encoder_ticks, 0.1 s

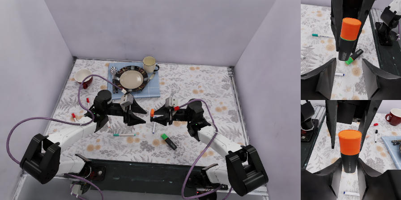R joints 27 77 36 37 -63 -7, 233 -18 209, 0 100 -4, 100 0 9, 26. L joints -26 75 39 25 63 1, 228 24 213, 1 -100 -8, -99 -2 13, 47. Camera -132 -20 943, 53 2 -85, 7 -100 1
2351,2920,2457,2474,1332,1963,26,1752,2898,2495,2337,2770,2062,47

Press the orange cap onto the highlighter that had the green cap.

2362,2845,2504,2062,1418,1790,0,1879,2826,2475,2327,2916,2092,47
